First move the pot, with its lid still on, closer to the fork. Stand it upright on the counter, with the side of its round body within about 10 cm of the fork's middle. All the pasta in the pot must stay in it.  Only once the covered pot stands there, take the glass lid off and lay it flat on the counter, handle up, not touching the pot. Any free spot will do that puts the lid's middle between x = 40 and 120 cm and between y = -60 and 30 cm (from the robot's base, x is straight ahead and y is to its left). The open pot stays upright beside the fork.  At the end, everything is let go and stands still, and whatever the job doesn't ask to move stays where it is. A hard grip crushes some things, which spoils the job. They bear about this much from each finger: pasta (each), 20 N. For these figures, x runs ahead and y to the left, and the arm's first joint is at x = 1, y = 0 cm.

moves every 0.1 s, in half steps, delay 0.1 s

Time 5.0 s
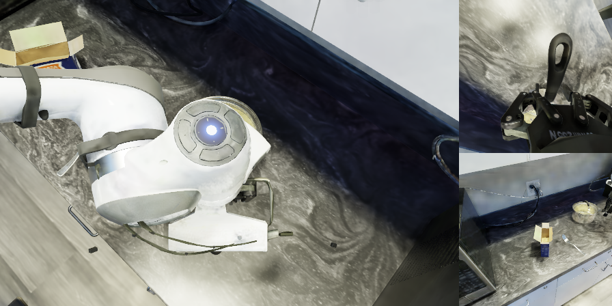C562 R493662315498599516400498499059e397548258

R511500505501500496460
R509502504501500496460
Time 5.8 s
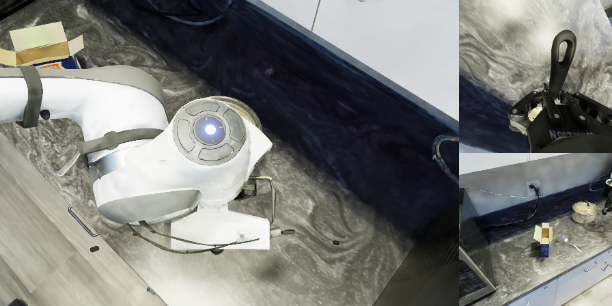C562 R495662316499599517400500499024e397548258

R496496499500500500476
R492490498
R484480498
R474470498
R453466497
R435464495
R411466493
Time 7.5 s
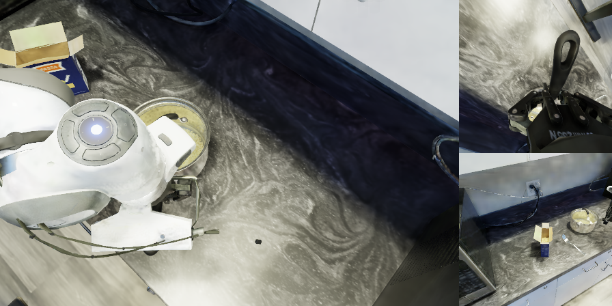C562 R467662315500599517400500498024e383531255

R446476493
R452480495
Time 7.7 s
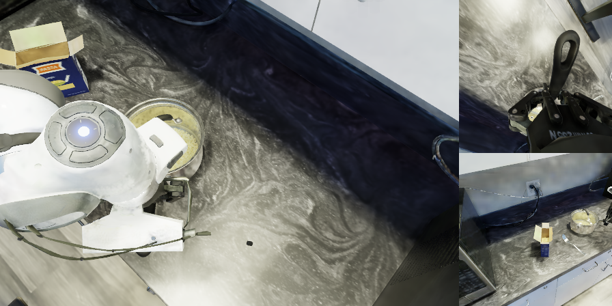C562 R464662314500599517400500498024e382530254

R456482495
R458484496
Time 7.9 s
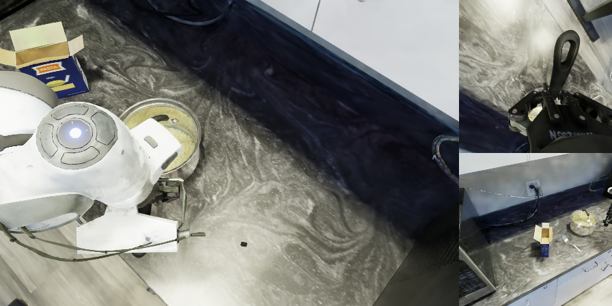C562 R463662314500599517400500498024e381529254

R458486496
R456490495
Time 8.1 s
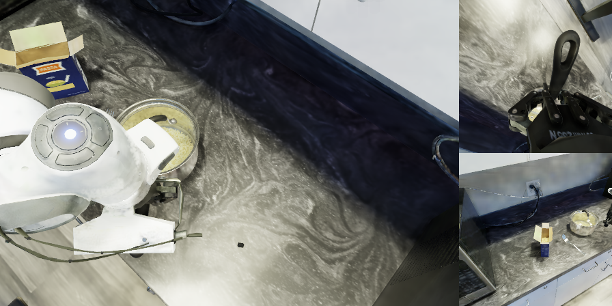C562 R462662314500599517400501498024e381529254

R458490496
R462490495
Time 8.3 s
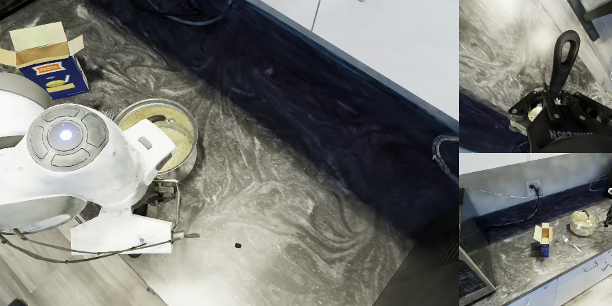C562 R462662314501599517400501498024e381528254

R464490495
R466490496
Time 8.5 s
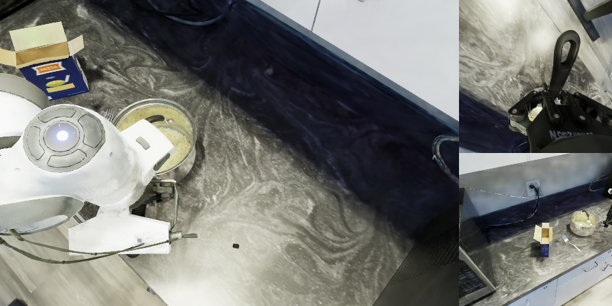C562 R461662314501598517400501498024e380528254

R468490496
R468490496
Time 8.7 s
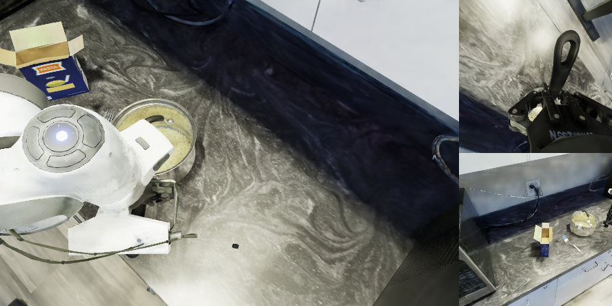C562 R461662314501598517400501498024e380528254

R470490495
R478490497
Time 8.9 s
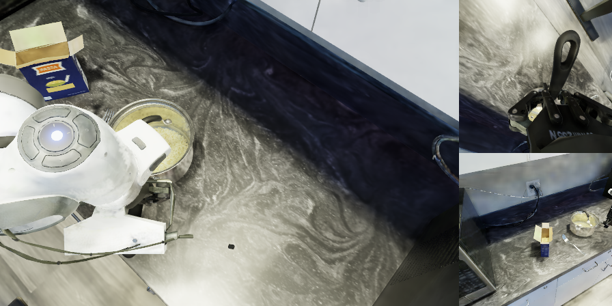C562 R459662314500599517400500499024e379527253

R491490496
R501490496
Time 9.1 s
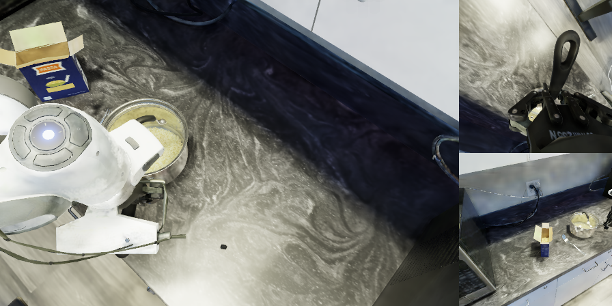C562 R456662314499599517400499499024e378526253

R509490498
R513492499
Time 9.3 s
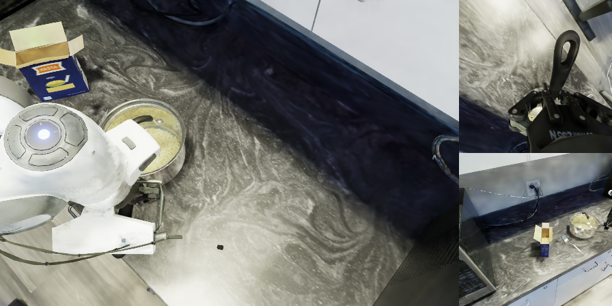C562 R456661314499599517400499499024e378526253

R513492499
R513492499
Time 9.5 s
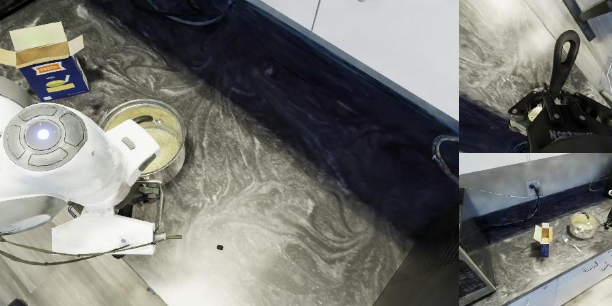C562 R456661314499599517400499499024e378526253

R510494500
R510494502
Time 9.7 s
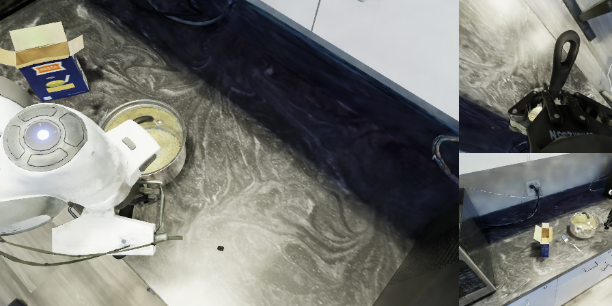C562 R456661313499599517400500499024e378526253

R507496504
R505498505
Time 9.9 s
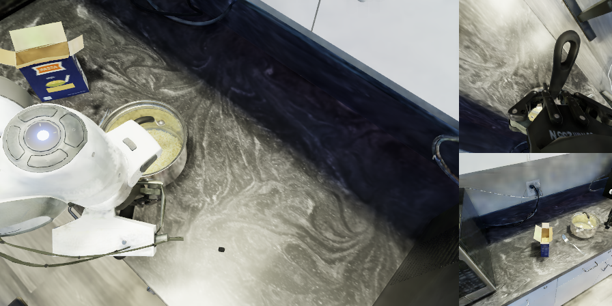C562 R457661313500599517400500500024e378526253

R503500505
R503502503
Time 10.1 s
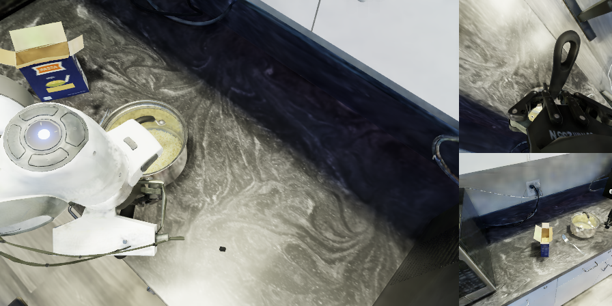C562 R457660313499599517400500500024e378526253

R501502502
hold
R501504502
R501504502
R501504502
R501504502
R501504502
R501504502
R501504502500500500536
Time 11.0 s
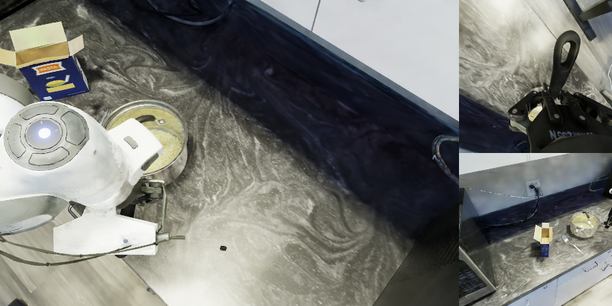C562 R457660313499599517400500500024e378526253

R500504502500500500536
R500504500500500500536
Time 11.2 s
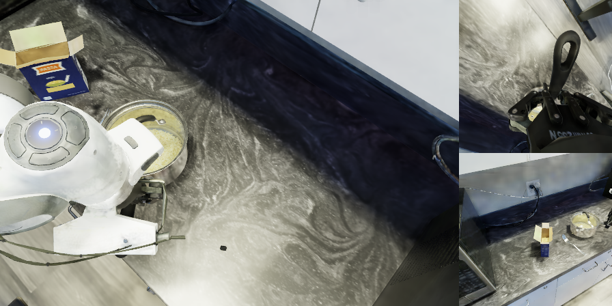C562 R458659314500598517400500499032e378526253

R495510497498500501527
R490504491498500501518
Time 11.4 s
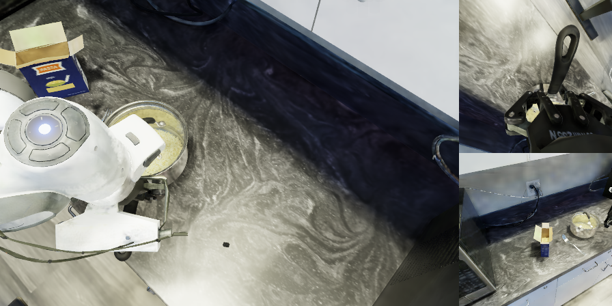C562 R459659315500598518400501499051e378526253

R490494489498500501509
R491464486
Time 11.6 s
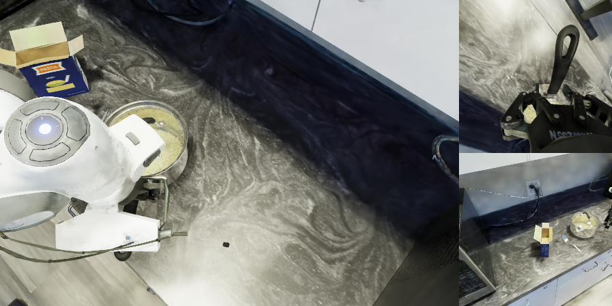C562 R458659315500598518400500499060e378526253

R491436479
R492410484496506501500
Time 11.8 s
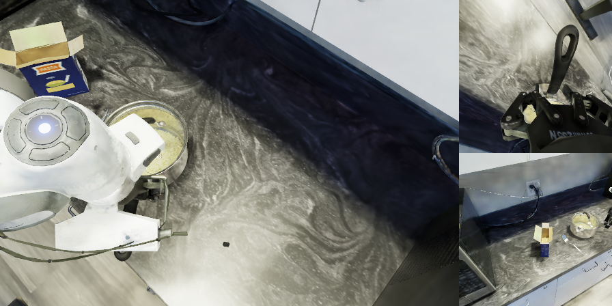C562 R458657315500598518400500499060e377525252

R492394490493514502500
R493404511491526502500
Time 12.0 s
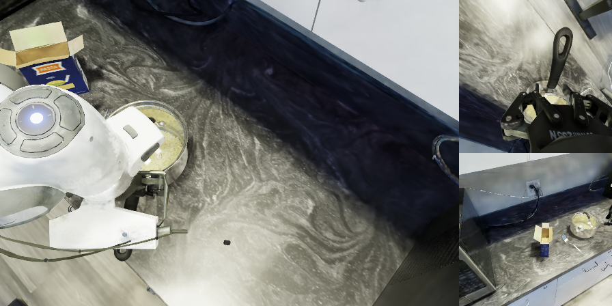C562 R459649314500598518400500502060e374522250

R492420531489536503500
R495446546487544503500
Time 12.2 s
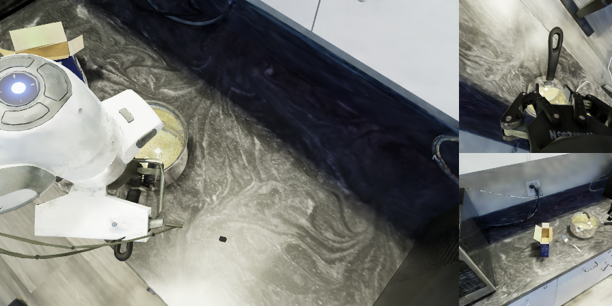C562 R459642317500599517401499510060e372520249

R499466555486546505500
R505478557485548504500
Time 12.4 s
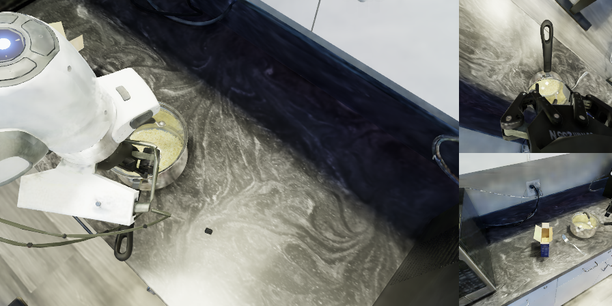C562 R457637322501599515402497522060e371520250

R513486559485550504500
R518490560483550502500
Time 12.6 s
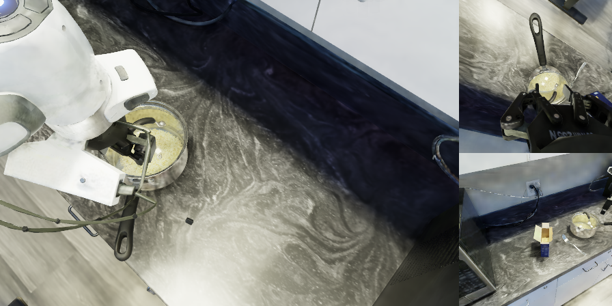C562 R457635327500599513406496534060e370521252

R520492560483550502500
R521498542485536501500
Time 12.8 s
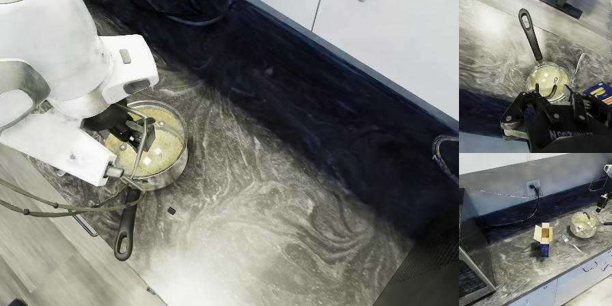C562 R457633332500599510411495546060e370523255

R522498538485532501500
R521498532485530501500
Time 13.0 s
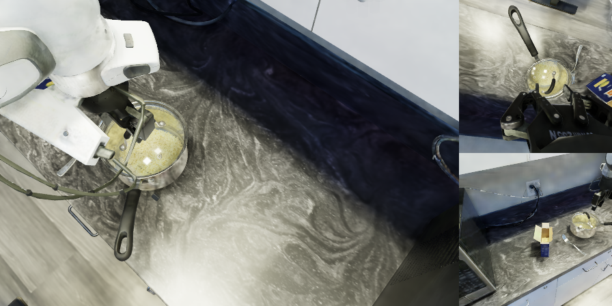C562 R457632336500600509415495553060e371525258

R522498530485530501500
R518500521488522499500
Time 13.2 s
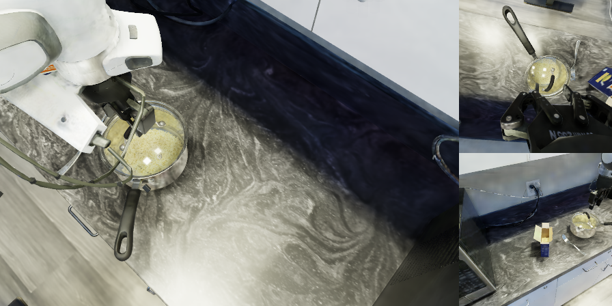C562 R458631339499600507419495559060e372527260

R518502519488520497500
R518504512488518497500
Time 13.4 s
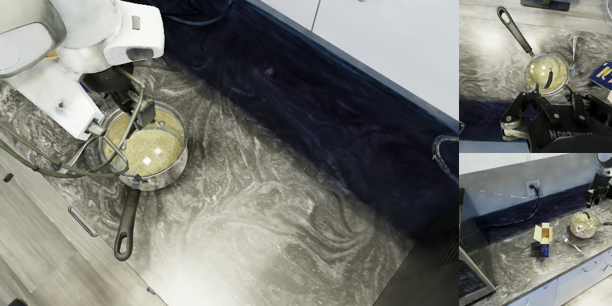C562 R458630341499600506422496563060e372528262

R516504512488516497500
R514504510490514498500
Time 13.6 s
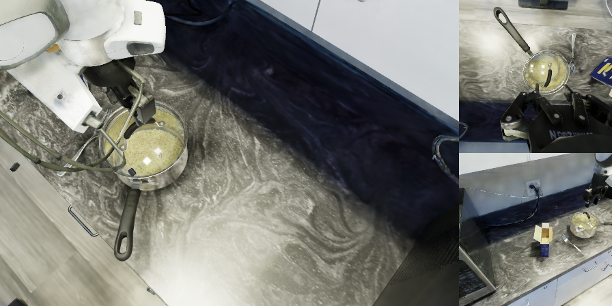C562 R458630343499600505425496566060e373529263

R514504510490514498500
R514502510490514498500
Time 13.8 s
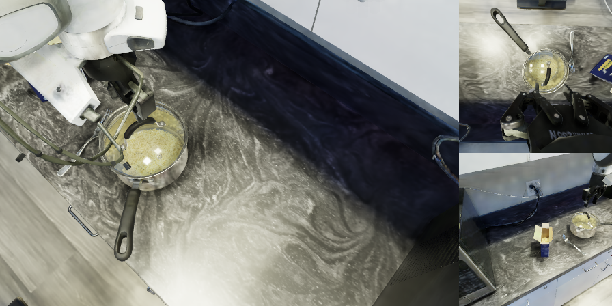C562 R458630344499600504427496569060e373530264

R514502510490514500500
R514504503490510498500
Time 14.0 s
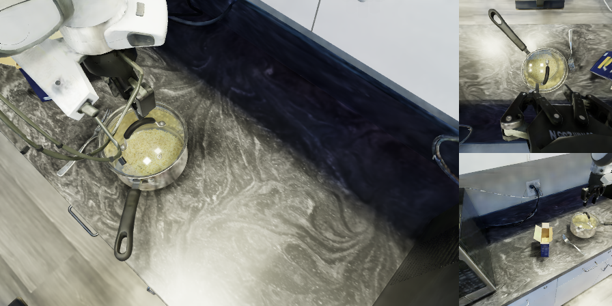C562 R459629346498600504430496571060e373531265

R513508499490506498500
R512510495493504496500
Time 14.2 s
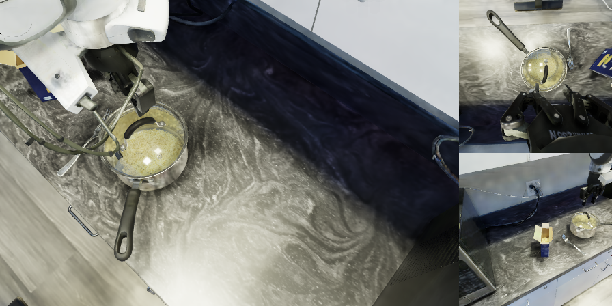C562 R459629347498600503431497572060e374532266

R511510490493504496500
R509508490493502496500
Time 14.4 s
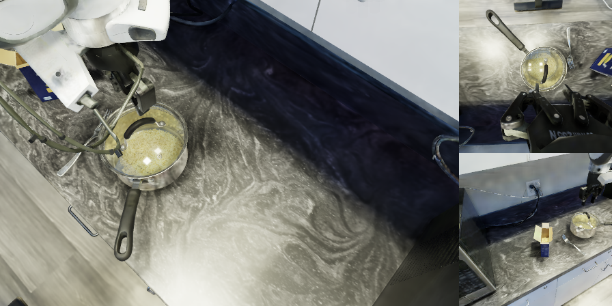C562 R459629347498600503431497572060e374533266

R509508490493502496500
R508506492494502499500
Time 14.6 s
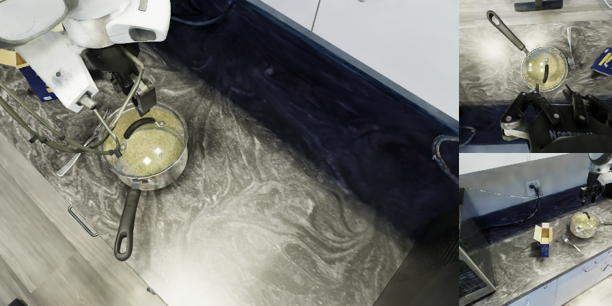C562 R459629346499600502431498573060e374533266

R505506495
R503502497
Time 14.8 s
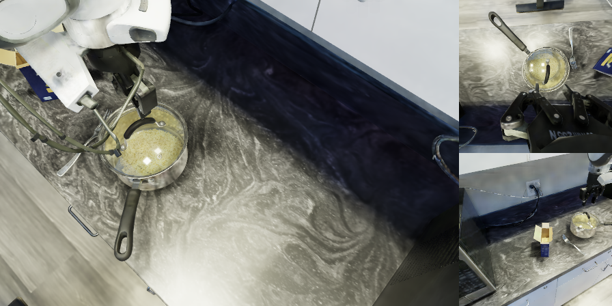C562 R460630346499600500432499573060e374533267

hold
hold
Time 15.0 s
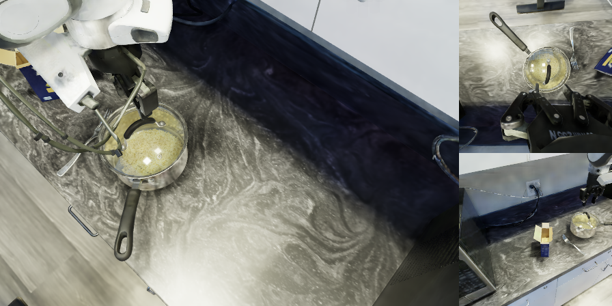C562 R460630346500600500432500573060e374534267

hold
hold
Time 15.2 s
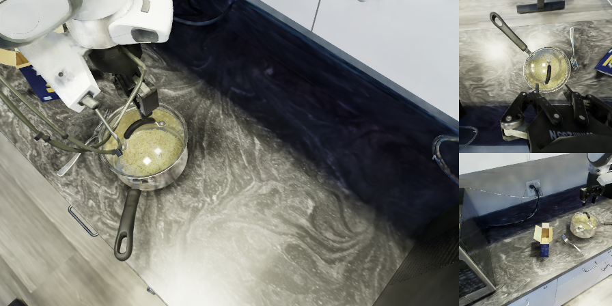C562 R460630346499600500432500573060e374534267

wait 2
R496510499
R495520497500504500500
R489546495500510500500
R485572492500516500500
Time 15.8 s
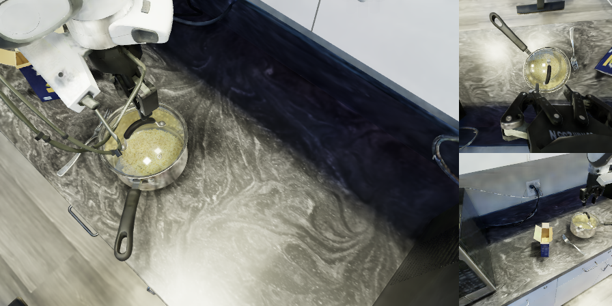C562 R460631345499600499433500574060e374534268

R487590495502514499500
R491598496503512497500
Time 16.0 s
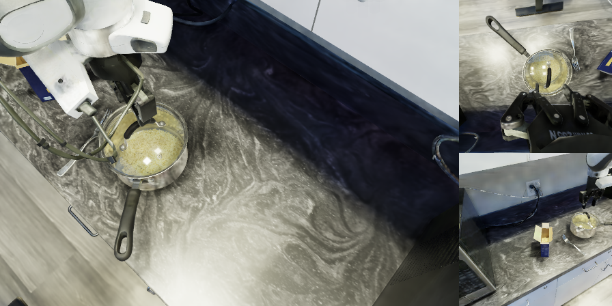C562 R459637344499600498436501577060e374535268

R494582501505508497500
R495562503506506499500
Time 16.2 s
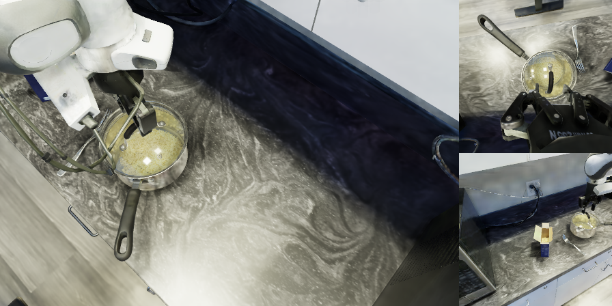C562 R458644344499600497438502578060e375537270

R495534505506504499500
R496514507508502500500
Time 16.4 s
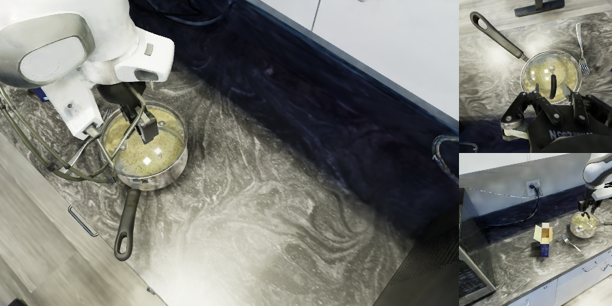C562 R458648343500600496438503579060e375538271

R496504509508502500460
R494504509508502500460
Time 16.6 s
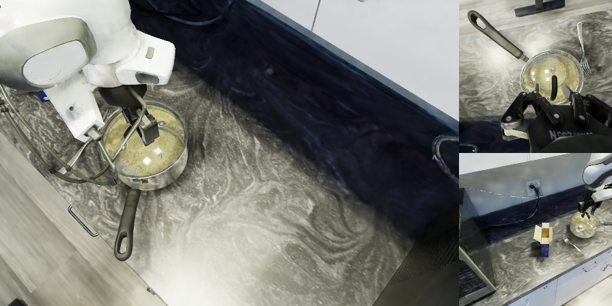C562 R459648343500600496438503579056e375538271

R494502509508502500460
R494502509508502500460
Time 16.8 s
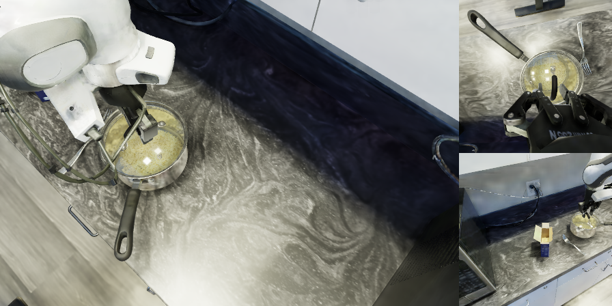C562 R459648343500600496438503579036e375538271

R492502506508502502463
R491500504506500501473
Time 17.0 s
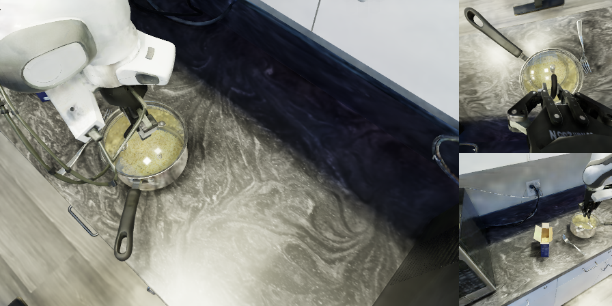C562 R459649344500600498439502579017e375538271

R492498500504500501483
R495498497501498502486
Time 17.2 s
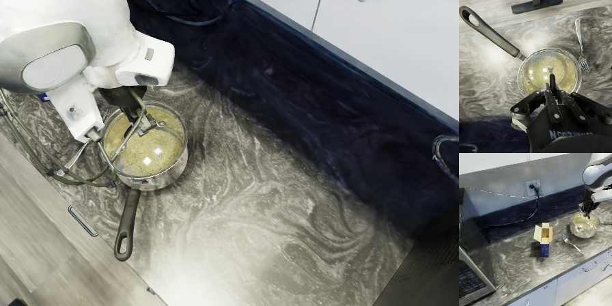C562 R459649345501600499439501580013e375538271

R495490497501498502486
R495482497500498502486
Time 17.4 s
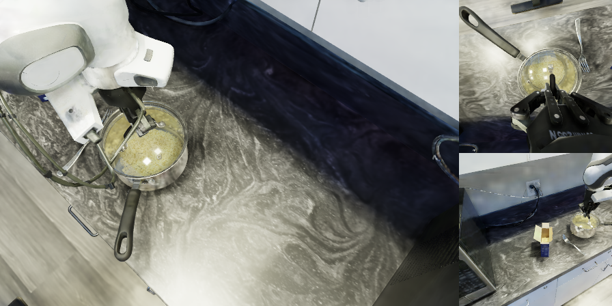C562 R458649345501600500439501580013e375538271

R497458497
R497434497
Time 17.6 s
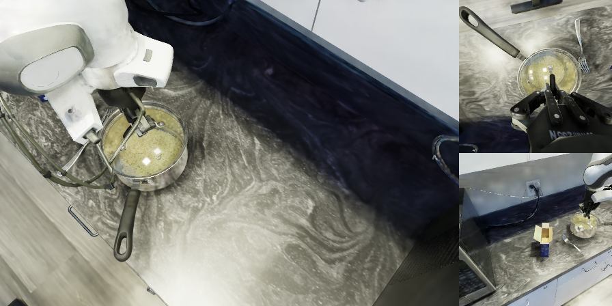C562 R458648344500600500440501580013e375537270

R497412497
R497398497
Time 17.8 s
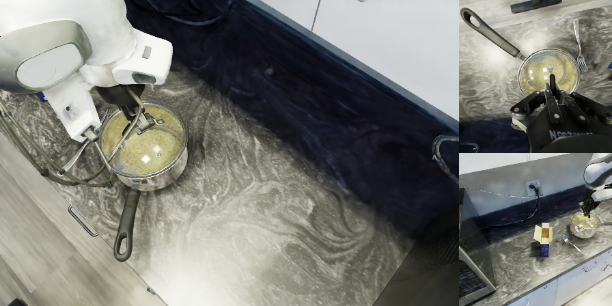C562 R458645345500600501440500580013e374536269

R499410496
R503428495
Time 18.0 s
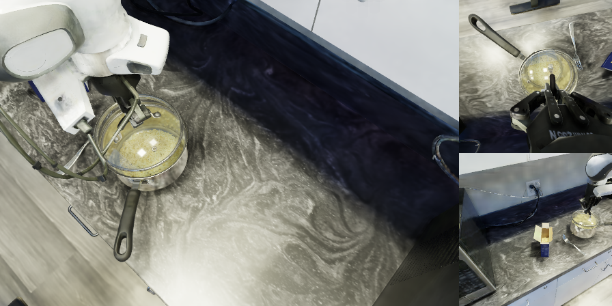C562 R457638345499600502440498580013e373533267

R506454493
R510472492494498499490
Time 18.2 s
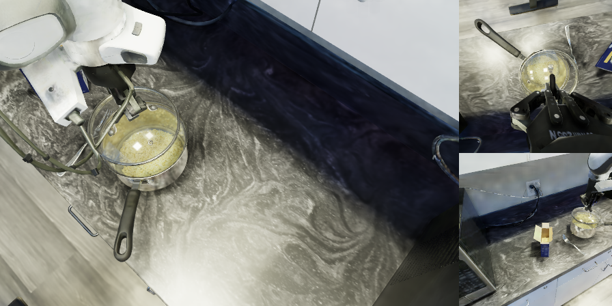C562 R457635345499600502440497580013e373532266

R512482493494498499490
R512484493492498498490
